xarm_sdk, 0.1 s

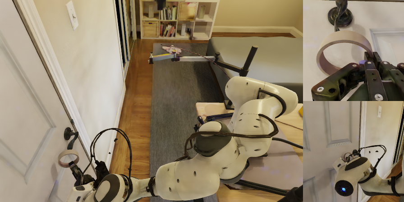R 796 152 84, 68 -71 -17, -11 13 -99, 7. Camera 434 540 859, 0 -72 -69, -100 0 0
arm.set_servo_cartesian([796.4, 152.4, 84.4, -99.9, 0.4, -136.3])
arm.set_gripper_position(66)

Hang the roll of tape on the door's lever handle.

arm.set_servo_cartesian([795.0, 147.4, 81.0, -99.7, -0.4, -137.2])
arm.set_gripper_position(0)
